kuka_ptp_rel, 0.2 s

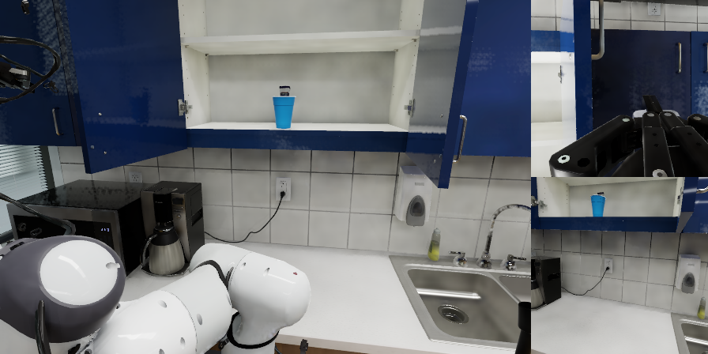R joints -22 -80 46 -95 29 107 31, 113 521 783, 94 14 -32, -15 99 0, 0. Camera -499 -114 759, 96 15 -26, 15 -99 0

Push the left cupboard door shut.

PTP_REL {A1 -5.55, A2 1.15, A3 1.13, A4 3.01, A5 0.00, A6 -0.56, A7 0.72}
